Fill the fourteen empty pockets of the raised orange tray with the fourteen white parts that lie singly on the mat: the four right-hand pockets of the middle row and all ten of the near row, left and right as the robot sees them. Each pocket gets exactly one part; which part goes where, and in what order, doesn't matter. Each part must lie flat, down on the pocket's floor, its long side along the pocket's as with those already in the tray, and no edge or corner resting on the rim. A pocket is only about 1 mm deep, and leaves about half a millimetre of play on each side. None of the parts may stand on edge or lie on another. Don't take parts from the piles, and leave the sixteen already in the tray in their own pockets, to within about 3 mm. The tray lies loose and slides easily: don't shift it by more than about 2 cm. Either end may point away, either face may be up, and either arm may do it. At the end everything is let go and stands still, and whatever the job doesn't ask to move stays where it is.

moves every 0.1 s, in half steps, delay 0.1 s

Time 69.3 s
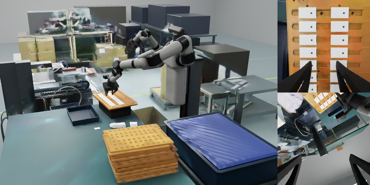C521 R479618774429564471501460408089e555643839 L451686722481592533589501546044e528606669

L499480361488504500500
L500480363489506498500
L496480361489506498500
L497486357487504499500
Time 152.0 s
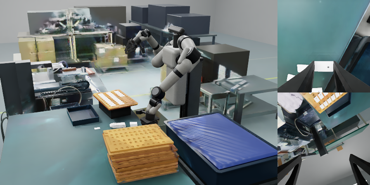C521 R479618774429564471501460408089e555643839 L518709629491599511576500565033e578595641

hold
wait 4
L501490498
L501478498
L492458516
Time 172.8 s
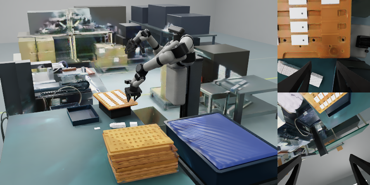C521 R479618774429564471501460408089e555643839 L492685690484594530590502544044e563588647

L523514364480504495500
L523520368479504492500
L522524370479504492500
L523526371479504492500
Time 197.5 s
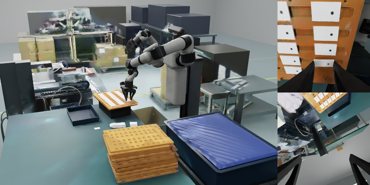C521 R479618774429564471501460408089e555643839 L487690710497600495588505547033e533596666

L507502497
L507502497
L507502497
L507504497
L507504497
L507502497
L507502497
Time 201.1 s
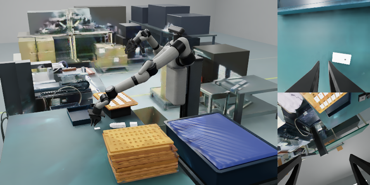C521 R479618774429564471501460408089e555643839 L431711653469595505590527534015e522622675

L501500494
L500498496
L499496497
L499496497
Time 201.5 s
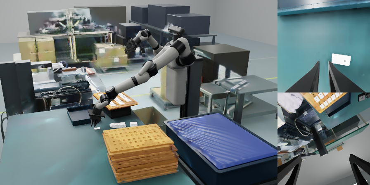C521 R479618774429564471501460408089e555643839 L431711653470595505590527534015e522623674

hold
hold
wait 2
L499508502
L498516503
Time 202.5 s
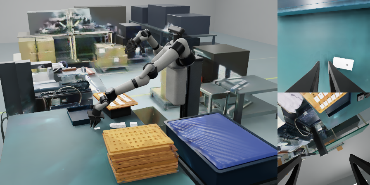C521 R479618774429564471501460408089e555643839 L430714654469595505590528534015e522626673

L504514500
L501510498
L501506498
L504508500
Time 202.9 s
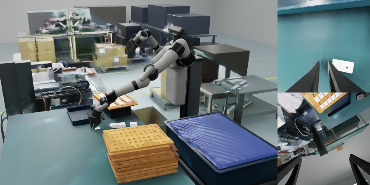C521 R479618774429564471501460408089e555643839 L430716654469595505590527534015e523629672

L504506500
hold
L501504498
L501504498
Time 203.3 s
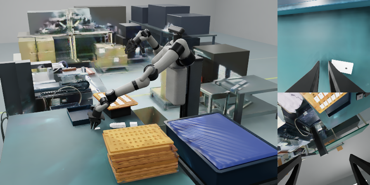C521 R479618774429564471501460408089e555643839 L430716654470595505590527533015e523629672

L501504498
L503506499
L503504499
L503504499
L504504500
L506504501
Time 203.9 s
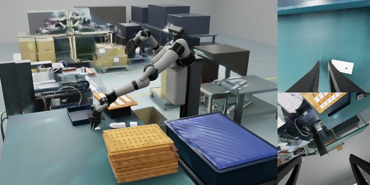C521 R479618774429564471501460408089e555643839 L430716654469595505590527534015e523629672

L513504501
L518504504
L515504502
L514506500
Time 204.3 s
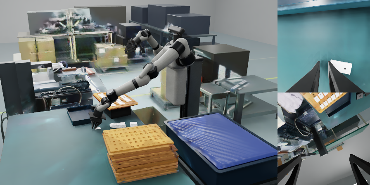C521 R479618774429564471501460408089e555643839 L432716655469595504590528534014e523626673

L516506501
L519506500
L518506502
L516508501
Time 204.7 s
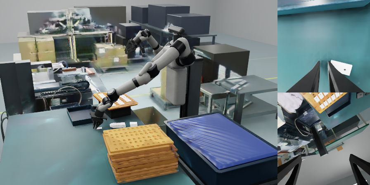C521 R479618774429564471501460408089e555643839 L434716655468595505590528534014e524624673

L513508498
L508510498
L508510498
L507510500
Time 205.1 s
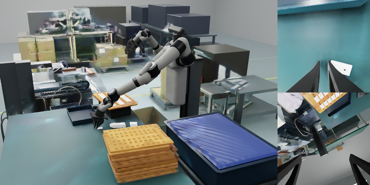C521 R479618774429564471501460408089e555643839 L434716655468595505590528534014e525624671

L500500500500500500500
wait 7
L498494499
L497486498
L501480498500502496530
L504476498503500492530
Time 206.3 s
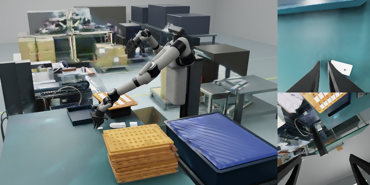C521 R479618774429564471501460408089e555643839 L435716655470595505590527534027e524623672

L511478505508502479518
L514480511510504469500
L512484519511506471500
L510496534512508477500
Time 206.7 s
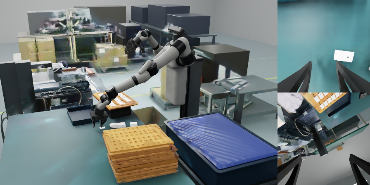C521 R479618774429564471501460408089e555643839 L438712653485599508593511535044e522622674

L510510525507506485500
L506510509503502492500
hold
L495494504
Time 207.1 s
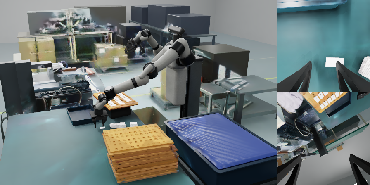C521 R479618774429564471501460408089e555643839 L440714657495599513595500532044e522626673

L494490501
L494490501
L493490500
L493488500
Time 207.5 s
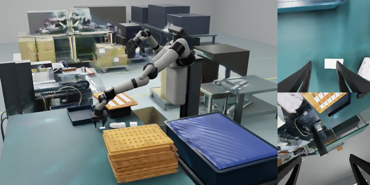C521 R479618774429564471501460408089e555643839 L441715658496599513595500531044e522627673

L494490501
L497494501
L497496498
hold
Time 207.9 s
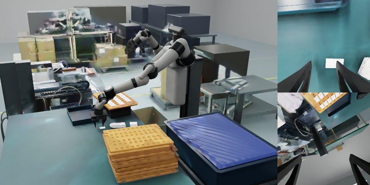C521 R479618774429564471501460408089e555643839 L440714658495599513595500531044e522626673

hold
hold
hold
L506492501
L509482501
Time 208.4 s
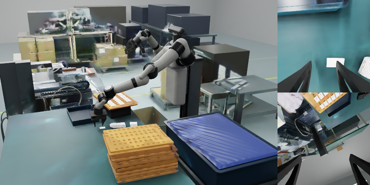C521 R479618774429564471501460408089e555643839 L440713658496599514595499531044e522625673

L517484496498502503500
L524490499499504506500
L517500496
L502506489
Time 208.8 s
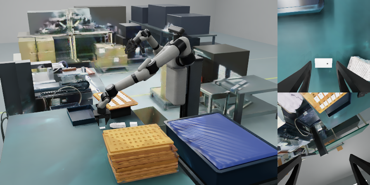C521 R479618774429564471501460408089e555643839 L446713660497599514595498530044e523620675

L495504497
L496504502
L497504505
L496502502
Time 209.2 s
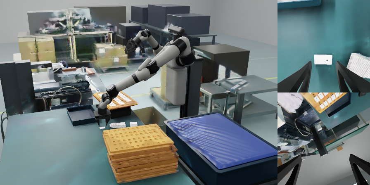C521 R479618774429564471501460408089e555643839 L446713658496599513595500530044e523619674

L495502504
L496502502
hold
hold
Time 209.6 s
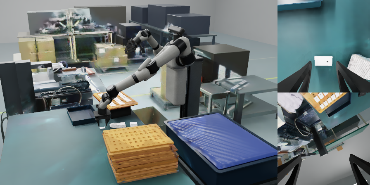C521 R479618774429564471501460408089e555643839 L446713659496599514595500530044e523620674

hold
L501508503
L501516503
L502516504
L502514504
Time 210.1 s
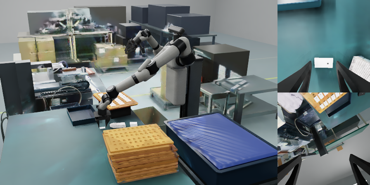C521 R479618774429564471501460408089e555643839 L446715659495599514595500530044e523621675

L499508502
L499506502
L502506501501502498495
L503506502501502498495
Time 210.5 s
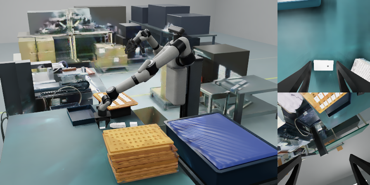C521 R479618774429564471501460408089e555643839 L445716659495599513595501530044e522621676

L505508503501500498495
L506506501499500497495
L506506501499500497495
L506506501501500498495
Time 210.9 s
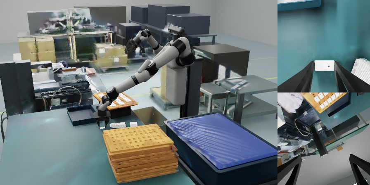C521 R479618774429564471501460408089e555643839 L445717659495599513596501529036e522622676

L506498499501500498495
L507488497501498498495
L505472496498498499495
L501456491497500501495
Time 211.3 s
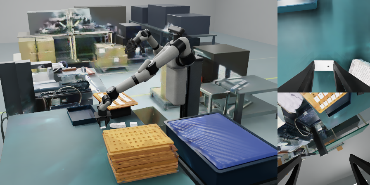C521 R479618774429564471501460408089e555643839 L447716660497599515596499528033e523621675

L495456485499498502495
L495466481499496502508
L501486487
L501496494
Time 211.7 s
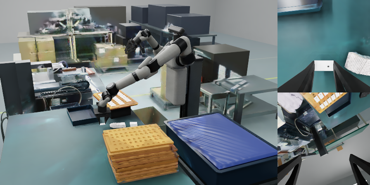C521 R479618774429564471501460408089e555643839 L446710659495599514596501529033e525617672

L502496497
L502498497
hold
L500496496
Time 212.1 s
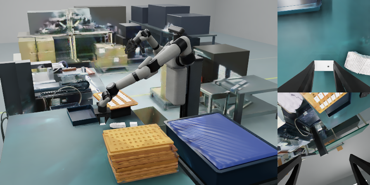C521 R479618774429564471501460408089e555643839 L446710659495599514596501529033e525617672

L502498497
L502498497
hold
hold
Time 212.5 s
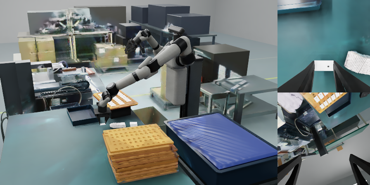C521 R479618774429564471501460408089e555643839 L446710659495599514596500529033e525617672

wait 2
L501488498
L502474497
L506442501
L513416506501498503500
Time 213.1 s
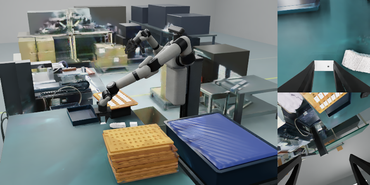C521 R479618774429564471501460408089e555643839 L447707659496599515596499529033e527614670

L524396522506496509500
L534388528509492512500
L556412551510490514500
L571436572512488515500
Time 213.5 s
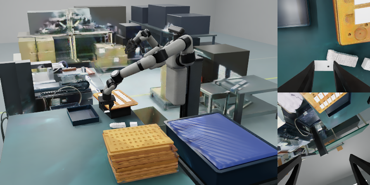C521 R479618774429564471501460408089e555643839 L454688667492597521595501532033e537599661

L588470590518488513500
L592490595518486513500
L588498585514486511500
L581500583513490510500
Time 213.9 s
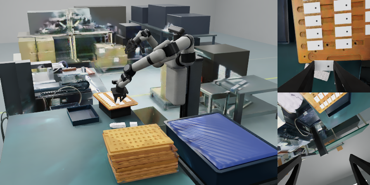C521 R479618774429564471501460408089e555643839 L472683688482593532591504540033e551589654

L565498570508492510500
L558506562506494506500
L544514546
L533520537
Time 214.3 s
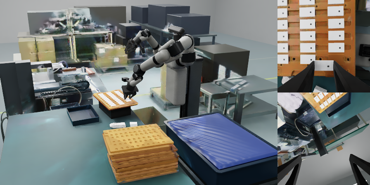C521 R479618774429564471501460408089e555643839 L485684703476590537589506545033e556588651

L517522518
L508524510
L501514503
L499506502
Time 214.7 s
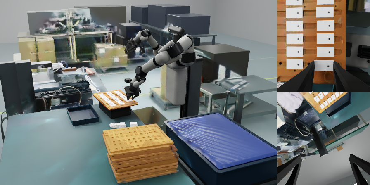C521 R479618774429564471501460408089e555643839 L489687706476590537589505546033e556589651

hold
hold
hold
L496502500
hold
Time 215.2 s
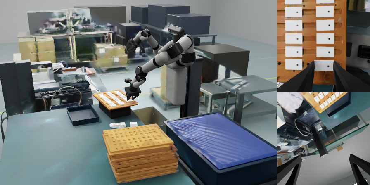C521 R479618774429564471501460408089e555643839 L489688706475590537589505546033e555589651

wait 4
L500504500
L498508499
L500512500
L500512500
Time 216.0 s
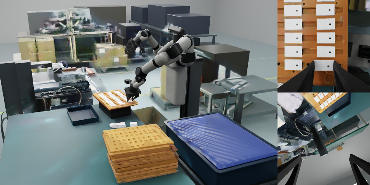C521 R479618774429564471501460408089e555643839 L489689705475590536589506546033e555590651

L502508501
L500506500
L504506493
L508506486
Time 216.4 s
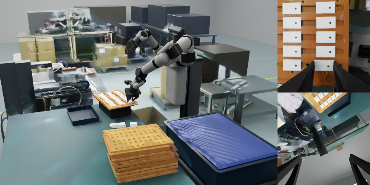C521 R479618774429564471501460408089e555643839 L489690705475590536589506546033e554591651

L511506490
L513506494
L514506500
L516506501
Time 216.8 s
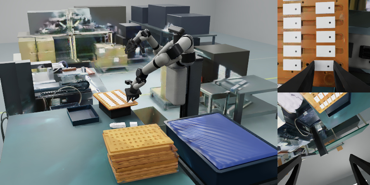C521 R479618774429564471501460408089e555643839 L489690705474589537589507546033e555591650

L516506501
L514506500
L514506500
L513506498
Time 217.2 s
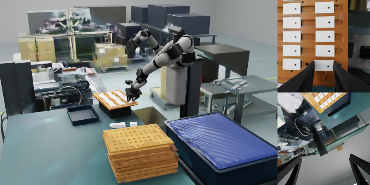C521 R479618774429564471501460408089e555643839 L489690705473589537589508546033e556591650

L513506498
L513506498
L510504499
L510504499
L510506499
L509504501
L510504499
L509504501
L507504500
L507504500
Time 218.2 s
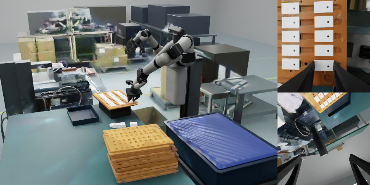C521 R479618774429564471501460408089e555643839 L490690705474589537589507546033e556591650

L507504500
L507504500
L506504499
L506504499
L504504500500500500523
L503504499500500500523
L500496500500500500513
L498492499
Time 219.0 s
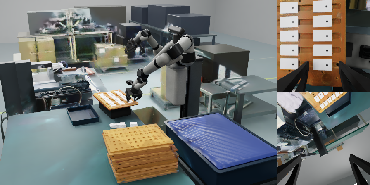C521 R479618774429564471501460408089e555643839 L491690705474589537589507546054e556590650

L500486500
L497478501
L494478501
L487474502
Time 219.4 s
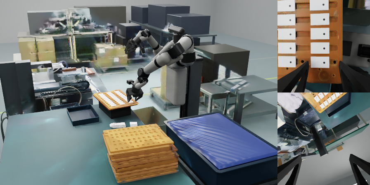C521 R479618774429564471501460408089e555643839 L492689705475590536589506545054e557590650

L487480502
L488484504
L486488503
L486486503
